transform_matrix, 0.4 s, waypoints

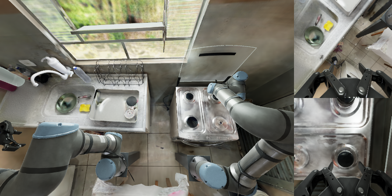R 577 -546 69, 0 0 -100, 100 0 0, 87. L 149 829 383, -1 0 -100, -77 -64 0, 88. Camera 145 -1 1083, 37 9 -93, 3 -100 -8
right matrix: 0.004 1.000 -0.003 0.577 1.000 -0.004 -0.001 -0.546 -0.001 -0.003 -1.000 0.069; gripper: 0.087
left matrix: 0.643 -0.766 -0.006 0.149 -0.766 -0.643 0.000 0.829 -0.004 0.004 -1.000 0.383; gripper: 0.088

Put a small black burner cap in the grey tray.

right matrix: 0.007 1.000 -0.003 0.578 1.000 -0.007 -0.001 -0.545 -0.001 -0.003 -1.000 0.034; gripper: 0.088
left matrix: 0.643 -0.766 -0.006 0.149 -0.766 -0.643 0.000 0.829 -0.004 0.004 -1.000 0.382
